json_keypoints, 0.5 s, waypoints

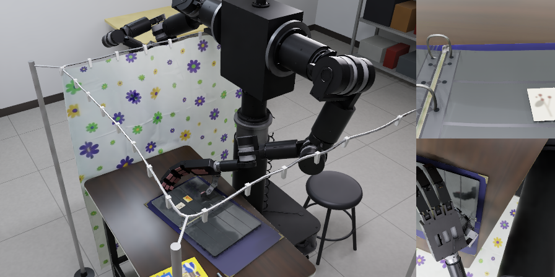R 171 -556 351, -1 -2 -100, -66 75 -1, 117, tips -37 85 167, 69 210 227, 65 238 202, 64 257 169. L 338 17 50, -1 -23 -97, -95 32 -6, 117, tips -31 -93 163, 60 -217 210, 48 -243 186, 44 -261 153. Camera 1128 1295 1386, -46 -68 -56, -83 56 0
{"right": {"points": [173.1, -553.9, 470.7, 216.6, -608.0, 351.2, 126.3, -504.9, 350.3], "thumb": [-37.1, 84.6, 166.9], "index": [68.6, 210.4, 226.9], "middle": [65.4, 238.3, 202.3], "ring": [63.9, 256.9, 169.4]}, "left": {"points": [339.4, 43.7, 166.4, 273.3, 38.6, 45.2, 402.9, -5.3, 53.9], "thumb": [-31.2, -92.9, 163.2], "index": [60.4, -217.4, 210.4], "middle": [48.3, -243.5, 185.7], "ring": [44.2, -261.0, 153.3]}}

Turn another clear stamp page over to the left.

{"right": {"thumb": [-37.3, 84.5, 166.9], "index": [67.9, 210.2, 226.8], "middle": [66.0, 238.5, 202.4], "ring": [63.4, 256.7, 169.4]}, "left": {"points": [339.0, 49.0, 176.6, 272.9, 43.7, 55.4, 402.4, 0.1, 64.1], "thumb": [-31.1, -93.0, 163.1], "index": [60.4, -217.3, 210.4], "middle": [48.5, -243.4, 185.7], "ring": [44.2, -260.9, 153.3]}}
